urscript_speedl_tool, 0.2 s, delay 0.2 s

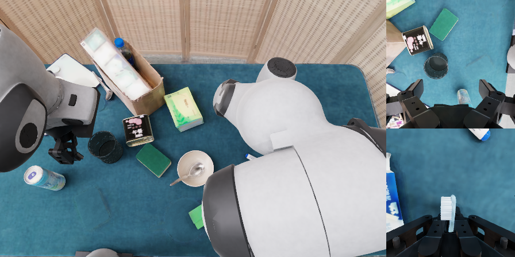R 217 819 344, 2 100 -1, -98 2 -18, 1. L -257 548 189, -1 100 -2, -4 -2 -100, 85. Camera 847, 0 93 36, 100 0 0

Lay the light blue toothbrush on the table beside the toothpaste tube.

speedl(in_tool([-0.001, 0.001, 0.000, 0.00, 0.00, 0.00]), a=5) # right
rq_move(149) # right
speedl(in_tool([0.000, 0.000, 0.000, 0.00, 0.00, 0.00]), a=5) # left
rq_move(0) # left
